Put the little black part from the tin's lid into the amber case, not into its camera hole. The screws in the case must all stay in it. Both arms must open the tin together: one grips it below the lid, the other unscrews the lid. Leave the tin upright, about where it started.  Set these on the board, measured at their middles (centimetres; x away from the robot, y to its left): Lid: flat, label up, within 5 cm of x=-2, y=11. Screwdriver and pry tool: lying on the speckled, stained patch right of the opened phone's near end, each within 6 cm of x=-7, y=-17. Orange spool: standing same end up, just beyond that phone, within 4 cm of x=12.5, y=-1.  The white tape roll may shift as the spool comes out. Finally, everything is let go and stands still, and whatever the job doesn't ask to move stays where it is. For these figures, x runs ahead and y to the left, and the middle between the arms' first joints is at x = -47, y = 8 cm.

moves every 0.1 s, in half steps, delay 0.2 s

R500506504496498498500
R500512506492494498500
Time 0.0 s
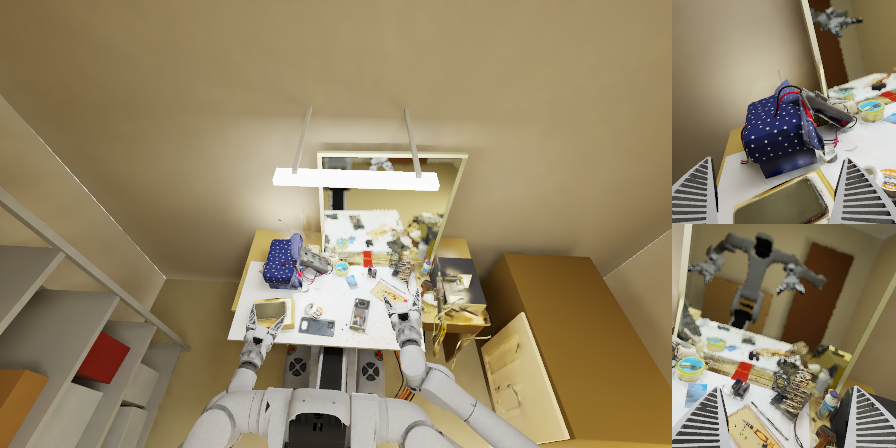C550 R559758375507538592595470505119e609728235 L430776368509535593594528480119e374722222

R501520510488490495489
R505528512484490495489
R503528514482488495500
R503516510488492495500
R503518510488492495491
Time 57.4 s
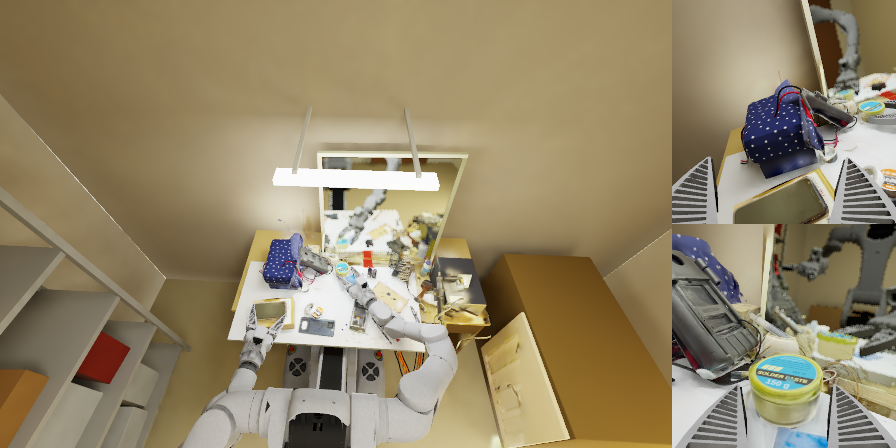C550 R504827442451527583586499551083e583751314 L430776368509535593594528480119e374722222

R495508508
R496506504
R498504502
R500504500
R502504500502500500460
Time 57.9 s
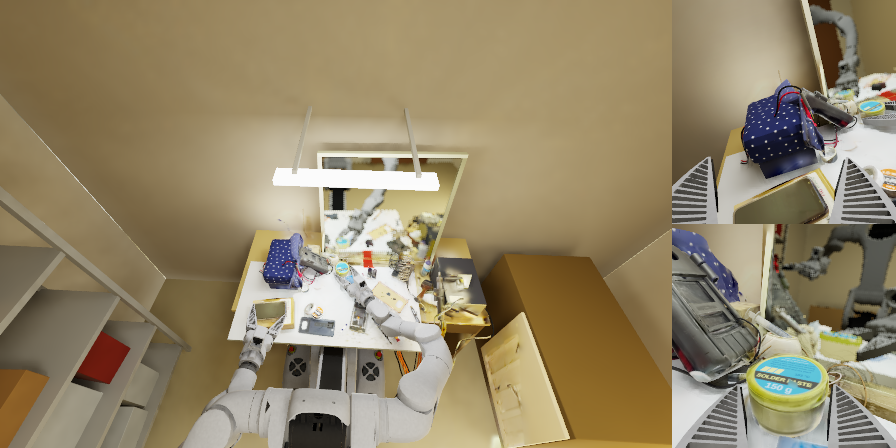C550 R502828443451527583586499551083e579754315 L430776368509535593594528480119e374722222

R502502500502500500460
R500502500500500500460
R500502500500498500460
R500502500500498500460
R502498500
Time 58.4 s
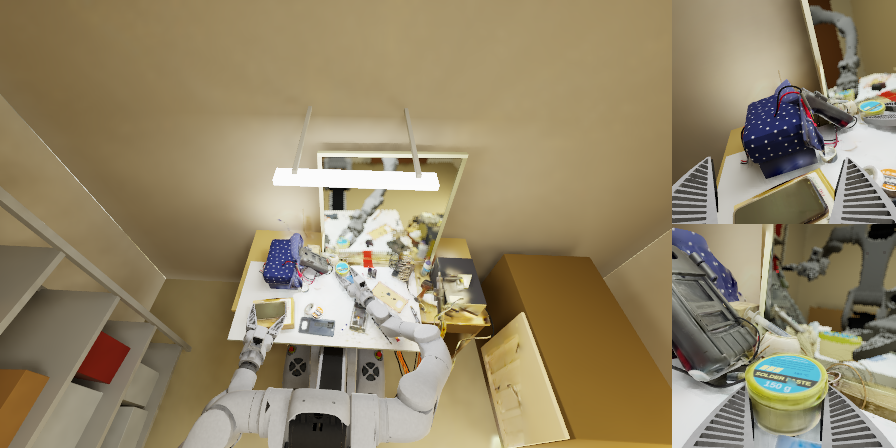C550 R502829443450526583586499552068e579754315 L430776368509535593594528480119e374722222

R500496500
R500490498
R502482498502500498490
R505476492507500490490
R509474485511498481490
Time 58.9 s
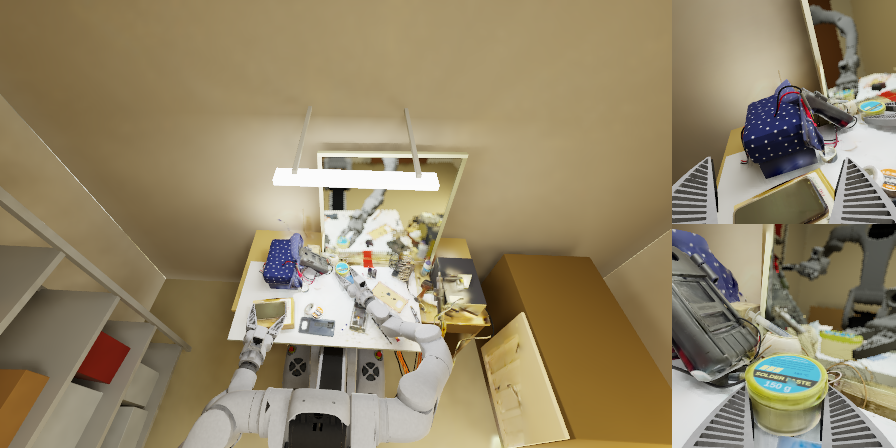C550 R503828443451527583586499551068e580753315 L430776368509535593594528480119e374722222

R506480494507498488490
R506480496509500489490
R507484488511498485490
R507484484509498483490
R507484492509500487490
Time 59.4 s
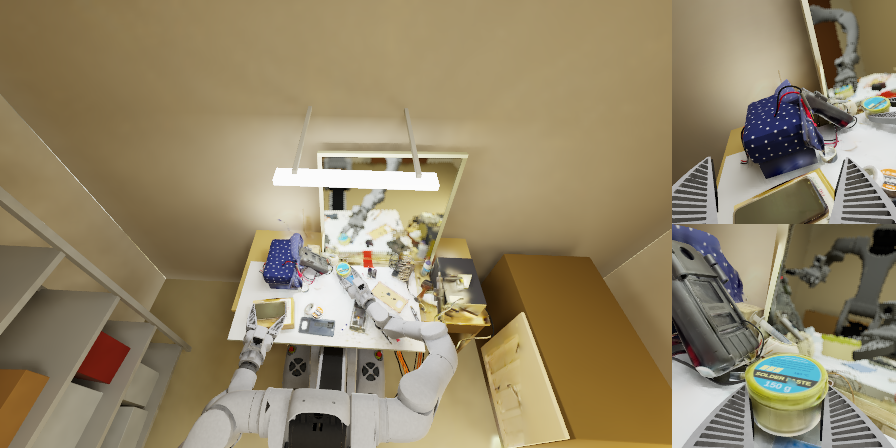C550 R505824438455527585585483550068e585748316 L430776368509535593594528480119e374722222

R504486494509498489490
R503488490507498488490
R505488490507500488490
R504486494507500490490
R504490494505498490490
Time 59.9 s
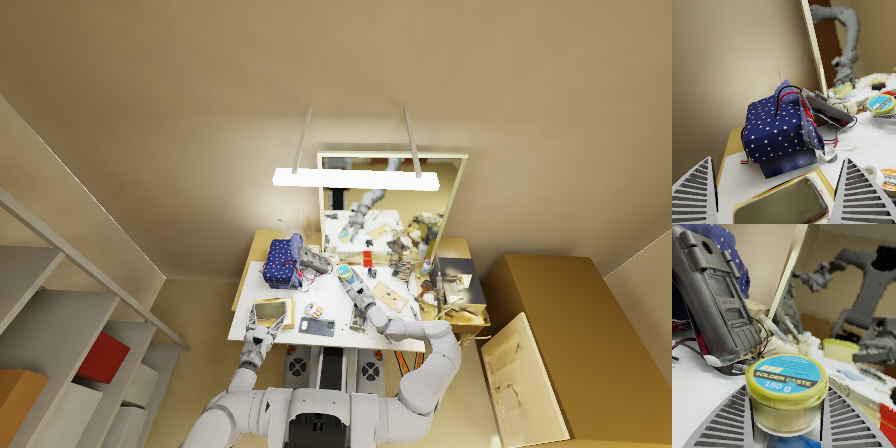C550 R507822436458526587583472549068e588745316 L430776368509535593594528480119e374722222

R502490494505498492490
R504490496505498492490
R502492494505498492490
R502490496506500494490
R502492496504498494490
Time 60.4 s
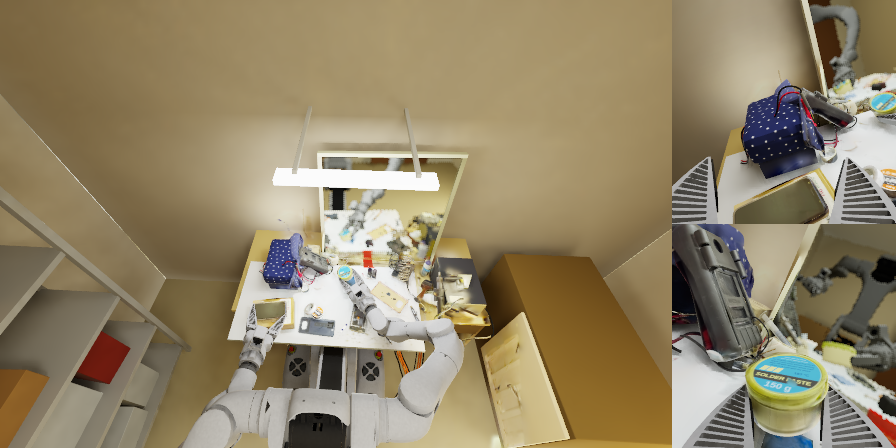C550 R508821434459525588580463548068e590742316 L430776368509535593594528480119e374722222

R502494494504498492490
R504492496505500492490
R502492496506498494490
R502492496504498494490
R502492496504500494490
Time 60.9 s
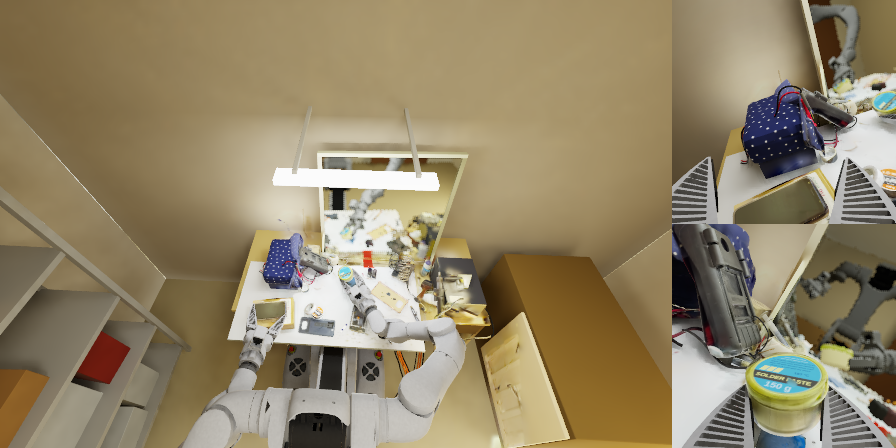C550 R509820432461524589578458546068e591741316 L430776368509535593594528480119e374722222

R502492496506498494490
R502494496506498494490
R502496498
R498496500
R498496502
